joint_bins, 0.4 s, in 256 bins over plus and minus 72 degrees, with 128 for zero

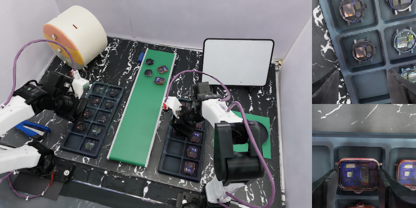R joints 17 91 53 -39 -38 -67, 260 -143 50, -1 64 -77, 100 0 -1, 44. L joints -17 54 41 -49 -2 -3, 195 248 98, 47 -10 -88, -22 -98 -1, 54. Camera -192 -159 888, 54 13 -83, 23 -97 0

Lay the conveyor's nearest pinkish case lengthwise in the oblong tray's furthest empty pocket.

128 128 128 128 128 128 66 128 128 128 128 128 128 155
